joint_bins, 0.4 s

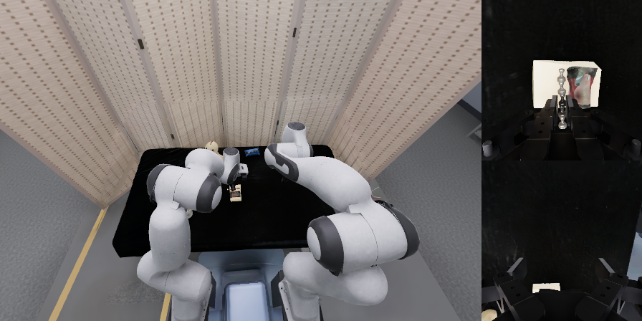R joints -10 -12 16 -136 4 124 44, 466 -194 275, 0 0 -100, -100 -8 0, 85. L joints -18 21 -2 -128 0 148 19, 507 68 73, -3 0 -100, -99 -12 3, 10. Camera -120 33 1109, 63 -1 -78, -1 -100 1

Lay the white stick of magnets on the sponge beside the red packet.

128 128 128 128 128 128 128 255 126 132 128 131 130 130 127 0
